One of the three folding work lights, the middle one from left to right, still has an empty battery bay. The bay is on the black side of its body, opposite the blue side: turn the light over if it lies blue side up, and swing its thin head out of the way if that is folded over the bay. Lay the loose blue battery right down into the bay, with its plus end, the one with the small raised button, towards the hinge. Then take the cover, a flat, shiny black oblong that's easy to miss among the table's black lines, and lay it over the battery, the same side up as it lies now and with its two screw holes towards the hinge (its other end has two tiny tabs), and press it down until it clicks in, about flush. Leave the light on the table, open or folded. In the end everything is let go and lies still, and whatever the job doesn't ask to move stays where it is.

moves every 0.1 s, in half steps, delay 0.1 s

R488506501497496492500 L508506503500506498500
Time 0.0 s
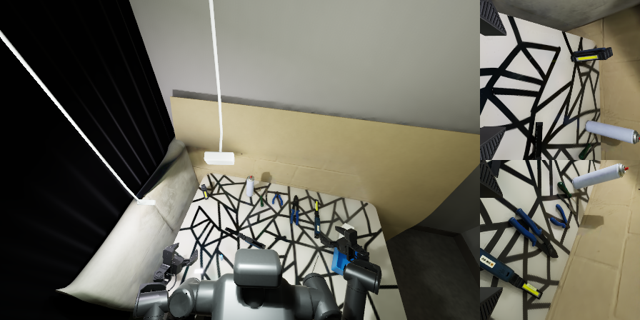C548 R628771360471558576593500536108e607753238 L431775339524559577596499471108e431731207

R478512500495490486500 L515514507500512498500
R454524501494480477488 L523524512502522498489e436484519
R442534500494474466488 L531530513502530498490e423484528
R424540500504468461480 L538544502502536498482
R418544501516466460485 L544544499508540497487
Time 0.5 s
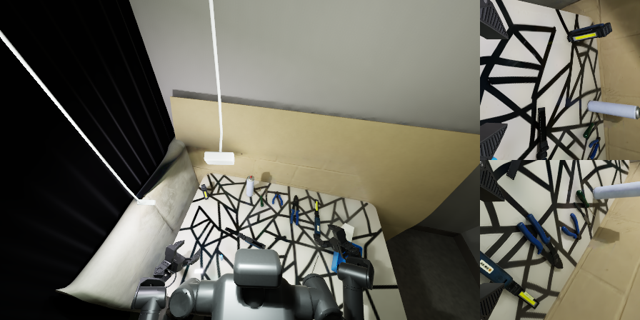C548 R618776362474565571583477551095e610749234 L439781341542556571587499450097e421730212

R411552497516466462481 L543546491512540495483
R411556493512466461486 L543546485513538493488
R411554495510466459481 L542548480515536492484
R411552495510466459486 L542546478517536492488
R417546497506466463483 L539544472519534490484
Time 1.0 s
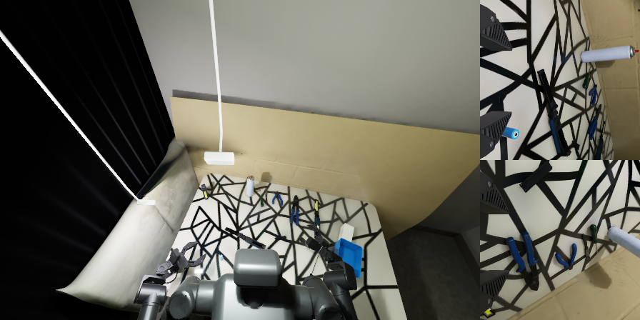C548 R600786363478564573554445564072e612744228 L449790337566545560566503425077e415735220

R423544496502468466488 L539542468521530490489
R436538499485470469486 L538544462512524483485
R439532496465470473491 L536540458506518477490
R448514507457470476489 L536536464499514476488
R453512509452468479493 L539534468496510476492
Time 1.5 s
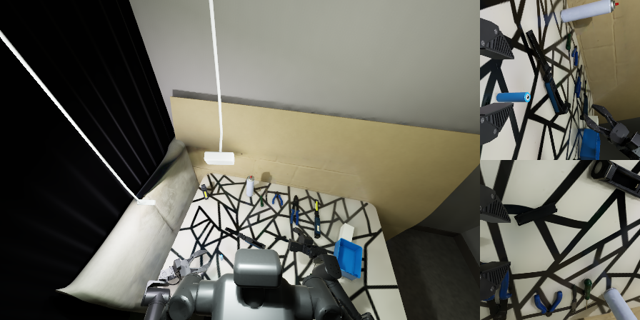C548 R583798360479584551515451586051e623742245 L460800326585526546547504412056e416746228

R459510514448468483490 L537524488497506486494
R461510516448470485493 L535518504
R464512518459472488491 L521504510
R464516518467472491494 L508500503
R471526511479482496495
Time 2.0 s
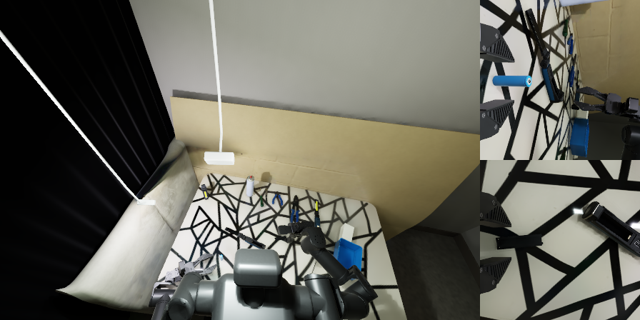C548 R573803360483598504485493599039e628742278 L466803325588521543544500410050e419750231

R479530512494492499500e496492537
R490522503e506488515
R502508500
hold
hold
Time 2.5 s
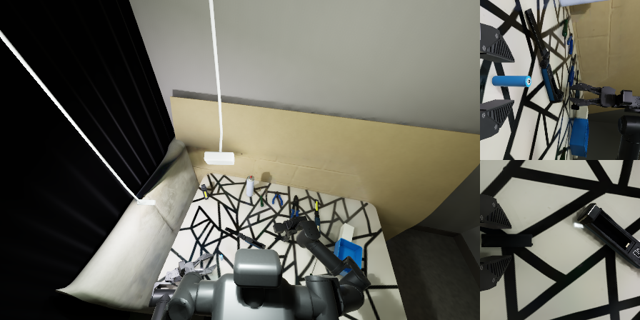C548 R571807362483599501482496598037e626742285 L466803326588521543544500410050e420751232

hold
L515504507502500498494
L530506513502500498494
L538506516500500498489
L534506517500500500489
L528504513500500500489
L523502512500500500490
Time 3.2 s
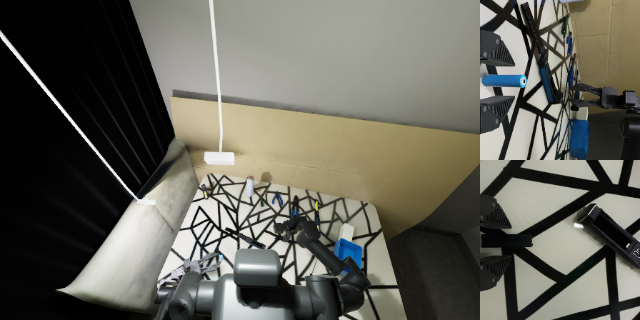C548 R571807362483599501482496598037e626742285 L474805329588521544545500410037e422753233

L513500507500500500489
L504498502500500498489
L500500500500500500489
L502500500500500500489
L502500500500500500489
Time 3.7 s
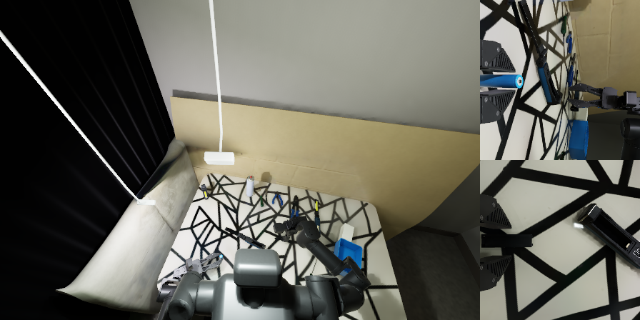C548 R571807362483599501482496598037e626742285 L475805330588521544545500410020e423754234

L500498500500500500489
L500500500500500500490
L500500500500500500494
L500500500500500500494
L500500500500500500494
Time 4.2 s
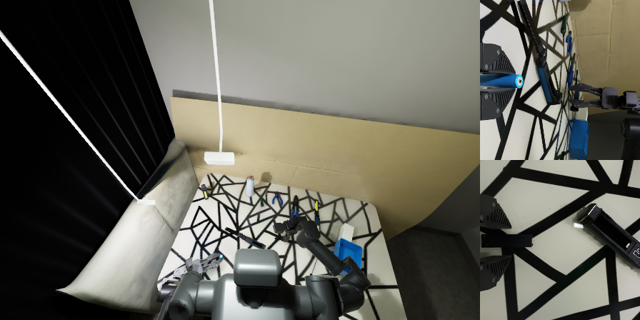C548 R571807362483599501482496598037e626742285 L475805330588521544545500410018e423754233

L500500500500500500504
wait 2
L500482500502500502500
L502462500
L508458503516506514500
L515464507529512527500
L523474512540516536500
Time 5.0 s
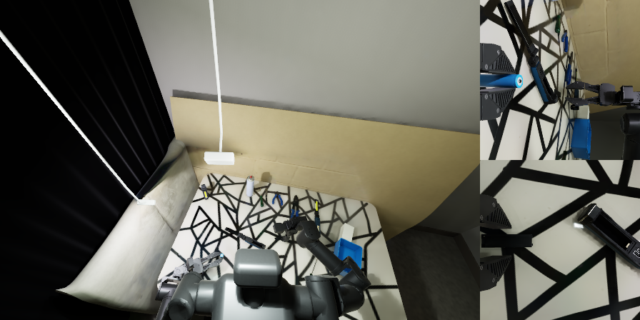C548 R571807362483599501482496598037e626742285 L477800330587524543542510410018e421752232

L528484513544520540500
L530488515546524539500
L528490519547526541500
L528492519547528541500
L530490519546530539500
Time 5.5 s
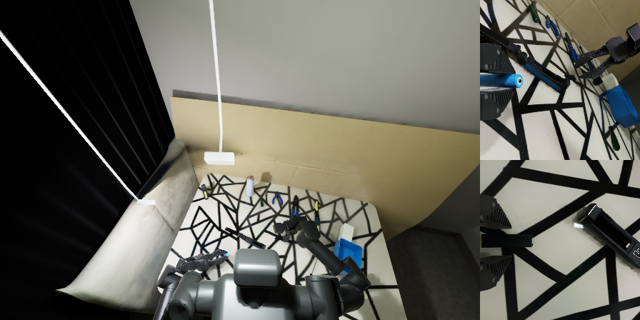C548 R571807362483599501482496598037e626742285 L484798333583540538511555417018e419753236

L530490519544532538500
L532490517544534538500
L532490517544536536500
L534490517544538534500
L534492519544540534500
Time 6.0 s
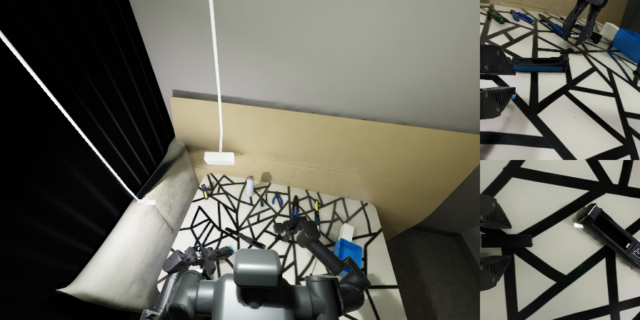C548 R571807362483599501482496598037e626742285 L491798336577555532466578448015e416756246

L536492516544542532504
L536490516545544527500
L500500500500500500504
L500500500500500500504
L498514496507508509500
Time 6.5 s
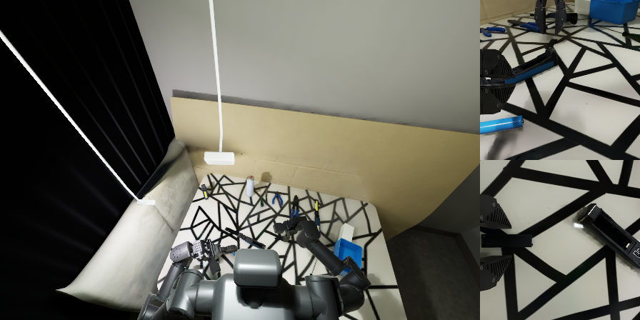C548 R571807362483599501482496598037e626742285 L496799338573562529442578478006e414758257

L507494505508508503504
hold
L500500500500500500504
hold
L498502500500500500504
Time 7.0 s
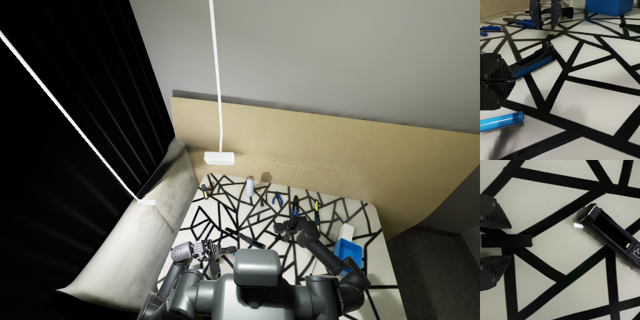C548 R571807362483599501482496598037e626742285 L497798339573562528441579483000e413758258

hold
R509490493 L496502500493498509514
R519478486 L494502503488494519507
R537462474 L496498504481492530512
R548452463e555436468 L496498502472488539508
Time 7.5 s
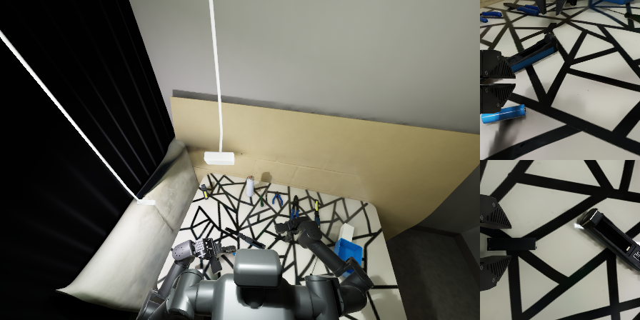C548 R574803359483599501481496598037e630737283 L495800339562574524431567472007e415759263

R554448462e561422466 L497494506471486549518
R555450464 L501492506469484553515
R541468470 L505490508471482551521
R532484477 L505492510475482551515e483456661
R514506484 L503502508482486542516e436406680
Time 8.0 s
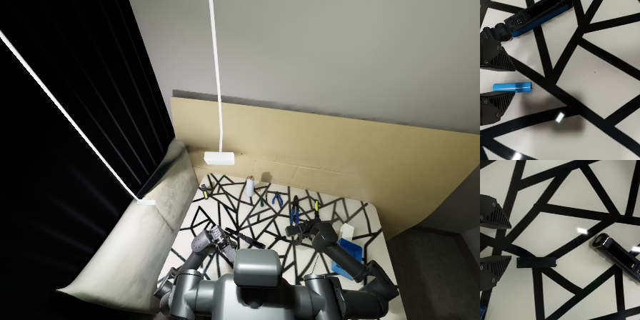C548 R584793351483599501482496598037e640724276 L493800340522597508418523448030e423762281

R503520494 L483514508486490542510e449390670
R498516496 L486526503493496527507
R498506496 L493532507499500512500
L498524500
L502508500e497490510
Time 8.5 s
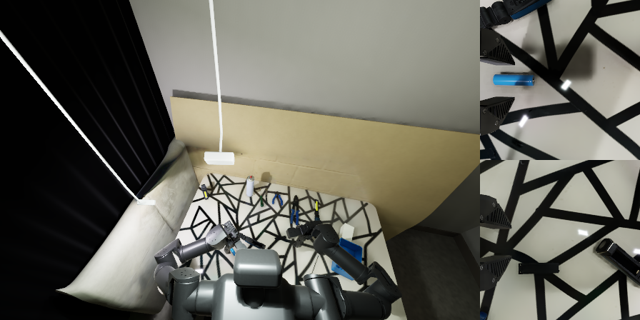C548 R585796350483599500482496598037e641723274 L491804341500600500419499441043e415748307

Le495488511
hold
hold
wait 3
L500516502500500500496
L498532502
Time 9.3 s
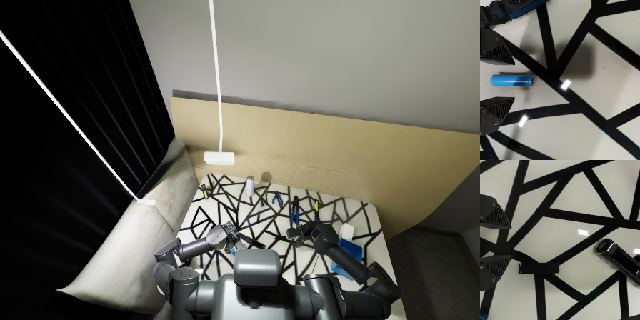C548 R585796350483599501482496598037e641723274 L492805341500600500419500441043e415747308

L496542498500502502494
L498540496500502502490e495488511
L498532496498500500491e493484515
L494524503500500502494
L496514502500500502489
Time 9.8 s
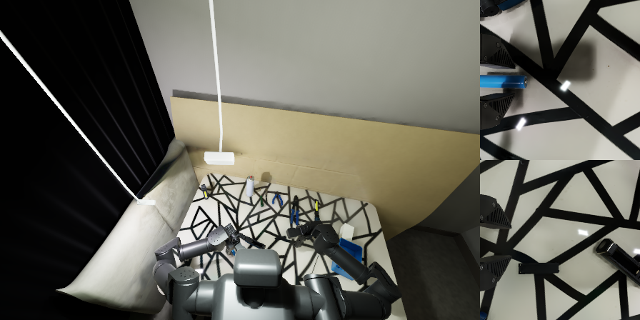C548 R585796350483599501482496598037e641723274 L492813341500600500418500442033e414746309

L498506500500500500489
L500500500500500500489
L500500500500500500489
L500500500500500500489
L500500500500500500490
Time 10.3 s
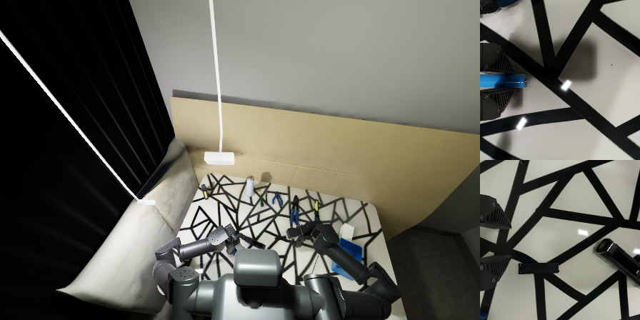C548 R585796350483599501482496598037e641723274 L491814341500600500418500442018e414746309

L500500500500500500490
L500500500500500500494
L500500500500500500494
L500500500500500500494
L500500500500500500504
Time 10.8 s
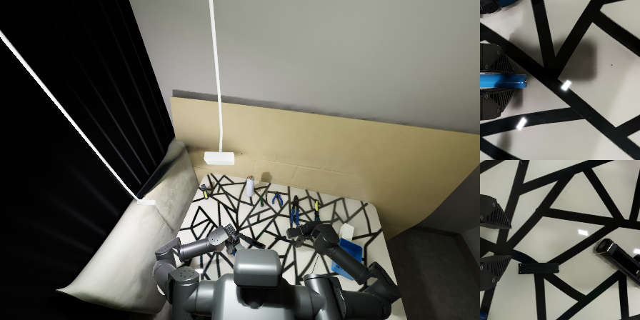C548 R585796350483599501482496598037e641723274 L491814341500600500418500442018e414745309

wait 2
L500482500500504500500
L502462500500508500500
L509454507503520488500
L517458508504530477500e465458510
L515472512508538465500e449450497
L520482514514546456500
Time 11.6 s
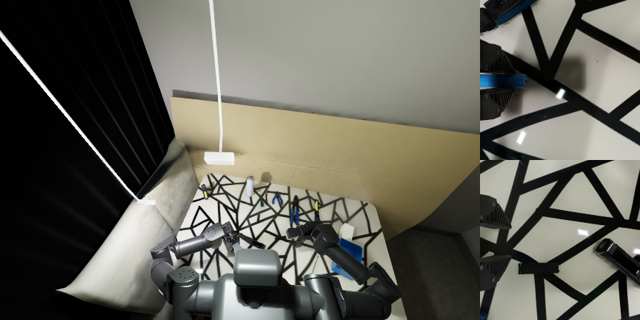C548 R585796350483599501482496598037e641723274 L496806341517599501409516462018e408739309

L511492511517544454500
L513492513521542454500
L511496511526546459500
L515498508529548465500
L517496510532550483500
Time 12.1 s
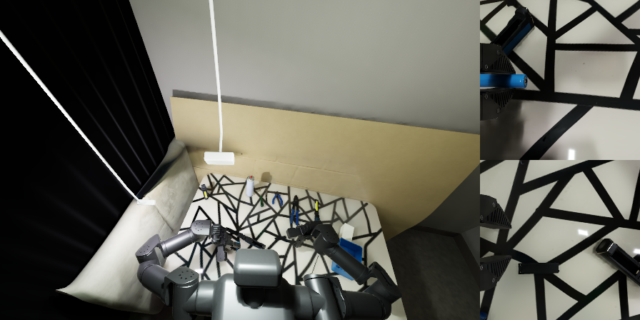C548 R585796350483599501482496598037e641723274 L501804342553584504415553505018e400732306

L519494512536552496500
L533488511538556498500
L531490511540556502500e533514531
L531490511540556502500e533514529
L537486508538558500500
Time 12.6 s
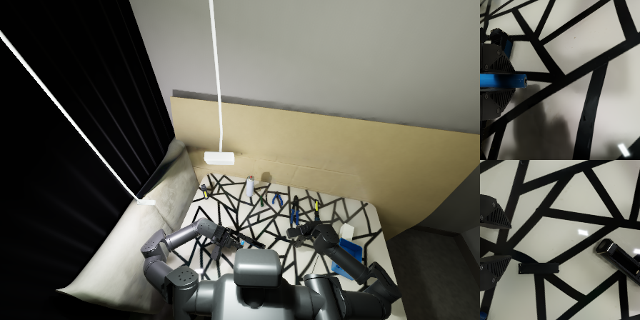C548 R585796350483599501482496598037e641723274 L507803345558581503437542566018e405732313

L533486507540558502500
L535486506540558502500
L532490501538558502500
L532490501540558502500
L532490499540558502500
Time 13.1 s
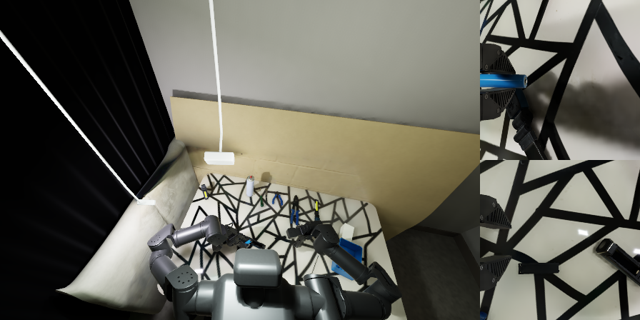C548 R585796350483599501482496598037e641723274 L515801349558581504481509598018e410730320

L534492496538558502500
L530494499537556504500
L528496499535554506500
L524496499524544520500
L520498500515534533500
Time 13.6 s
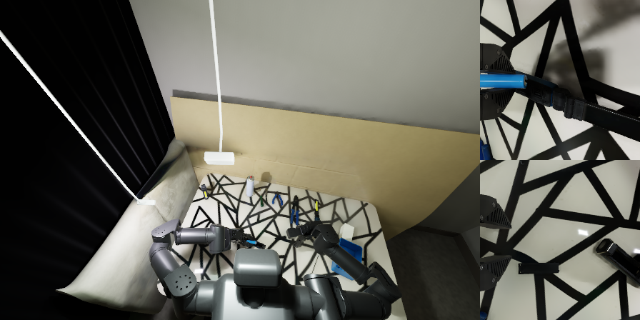C548 R585796350483599501482496598037e641723274 L521800349555583502525481595018e415723326

L527492511507522548500
L524494514500510562500
L532490517500504556500
L528496519499502546500
L516516516501500528500
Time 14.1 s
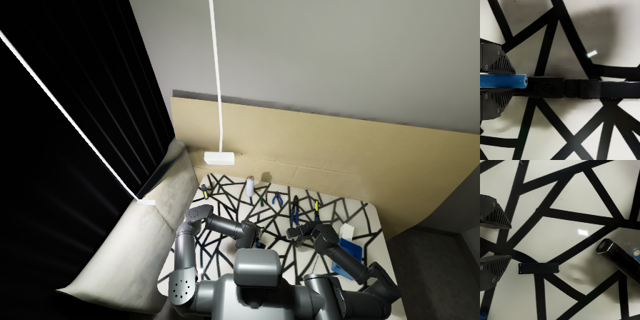C548 R585796350483599501482496598037e641723274 L528799349514599497545497589018e448712343

L512530515503498510500
L501524506
L502510500
hold
hold
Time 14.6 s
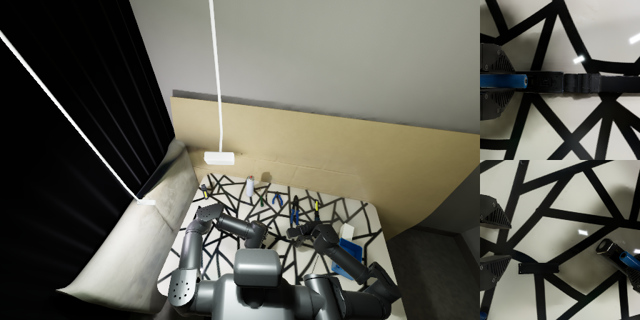C548 R585796350483599501482496598037e641723274 L529803351506600497544500590018e460711344

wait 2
L504510500
L504518498
L502520496
L502518498
L502514500
L500512500
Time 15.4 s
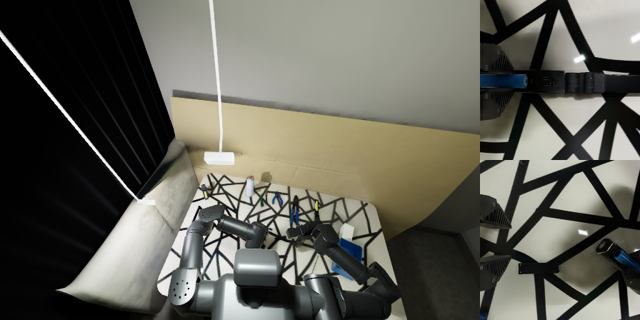C548 R585796350483599501482496598037e641723274 L530807351506600497544500590018e461713343

L500506500
hold
L500500500500502500514
L500500500500502500510
L498500500500500502508
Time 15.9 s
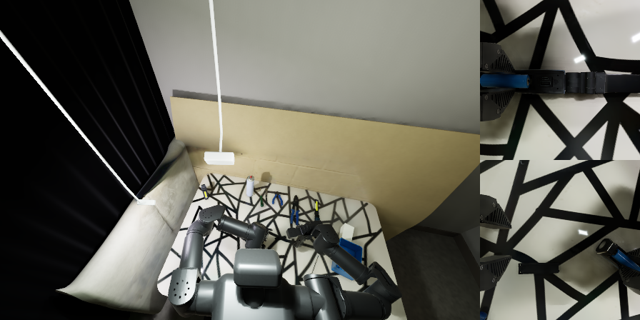C548 R585796350483599501482496598037e641723274 L530808351506600497545500590026e461713343

hold
hold
hold
hold
hold
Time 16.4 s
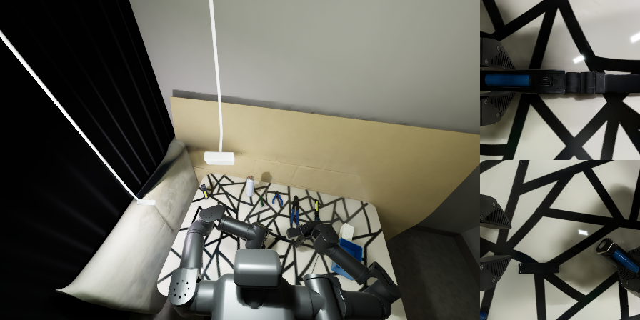C548 R585796350483599501482496598037e641723274 L530808351505600497545500590027e461713343

hold
hold
hold
hold
hold
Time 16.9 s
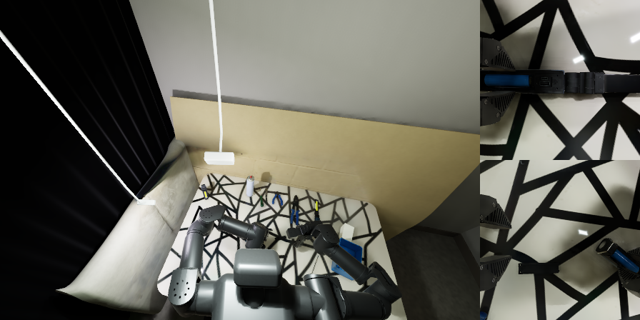C548 R585796350483599501482496598037e641723274 L530808351505600497544500590027e461713343

hold
hold
hold
hold
hold
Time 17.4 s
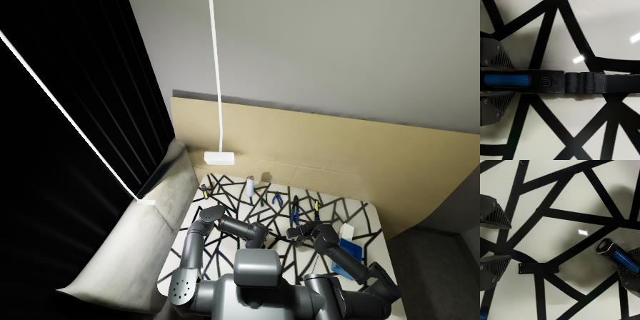C548 R585796350483599501482496598037e641723274 L530808351505600497544500590027e461713343

hold
hold
hold
hold
hold
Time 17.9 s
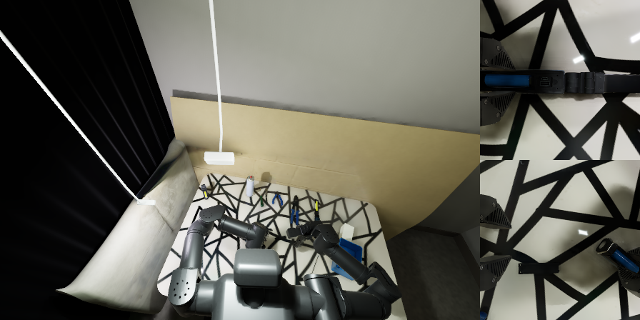C548 R585796350483599501482496598037e641723274 L530808351505600497544500590027e461713343

hold
hold
hold
hold
hold
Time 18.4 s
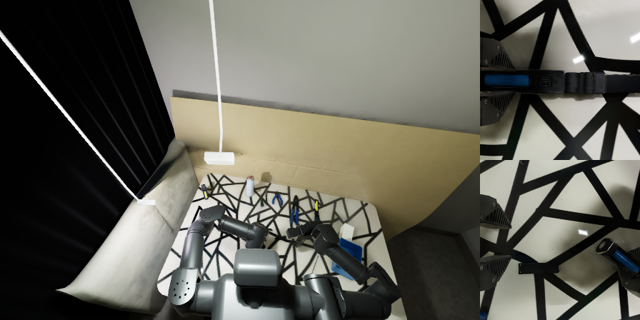C548 R585796350483599501482496598037e641723274 L530808351505600497544500590027e461713343

hold
hold
hold
hold
hold
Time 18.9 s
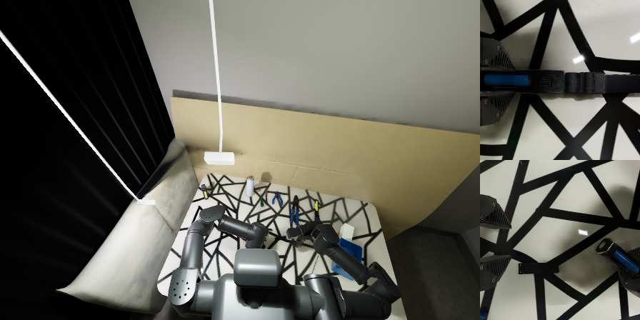C548 R585796350483599501482496598037e641723274 L530808351505600497544500590027e461713343

hold
hold
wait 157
R492502499503506508505 L506496497
R483504496508510515505 L510490497500502500500
R477508488513514527511 L508492497
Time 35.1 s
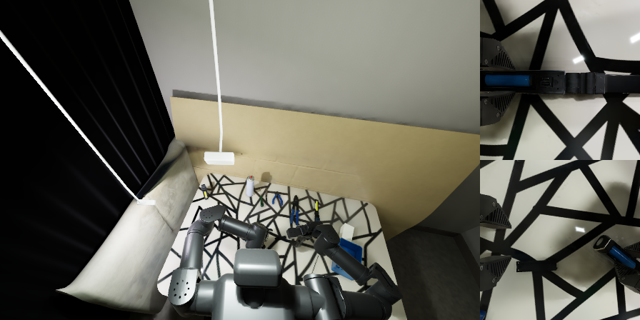C548 R583796350478597505486492599040e640724269 L531807350505600497545500589028e462713343

R470510483518518536509 L502496502
R465514475515524543512 L502500500
R459516472513528549508
R453518475502530540507
R451520471489530529500
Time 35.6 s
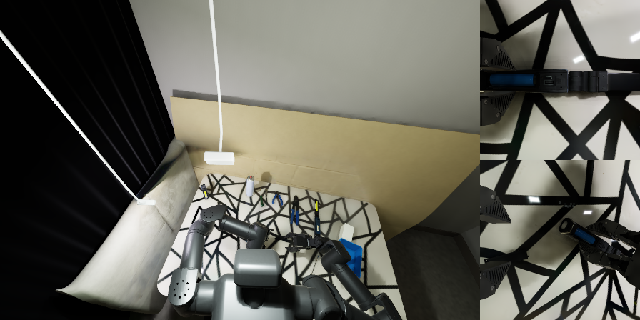C548 R573798346448582524512479597053e633732248 L531807351505600497545500589028e462712343

R437512476491526533500
R433514475494526539500
R439516474495526545500
R439516476497524551500
R448520483498518542500
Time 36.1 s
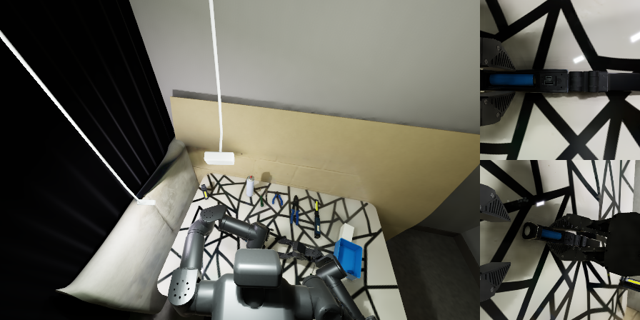C548 R557801341428560535539493592055e620742236 L531807351505600497545500589028e462712343

R453524491497514532500
R447528510498508516500
R440536524499502506500
R443530528500500502493
R450528525500500500493
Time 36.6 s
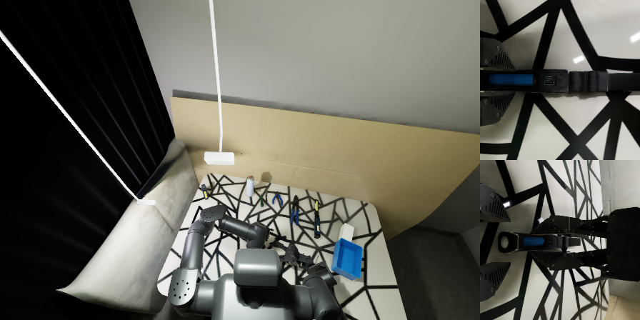C548 R544808344423550539545500589054e610749234 L531807350505600497545500589028e462712343

R462522520500500500493
R471516515
R487508507500500500482
R494502503500500500482
R500502502500500500482
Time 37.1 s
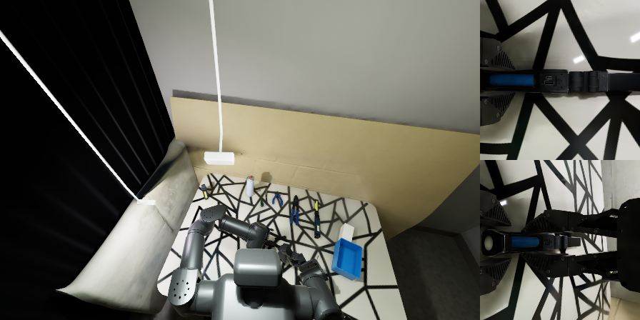C548 R538812346423550539545500589040e607753238 L531807350505600497545500589028e462712343

R500502502500500500482
R500502502500500500491
R500502500500500500491
R500502500500500500491
hold
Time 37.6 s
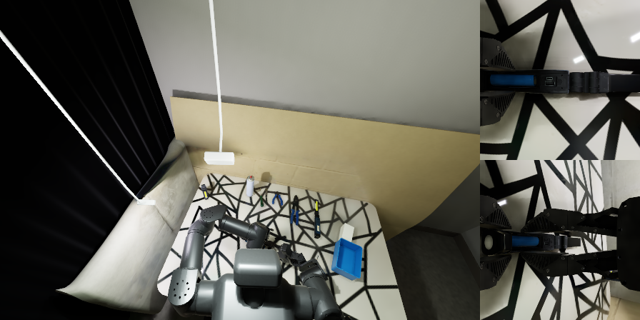C548 R538812347423550539545500589036e607753238 L531807350505600497545500589028e462712343

hold
hold
hold
hold
hold
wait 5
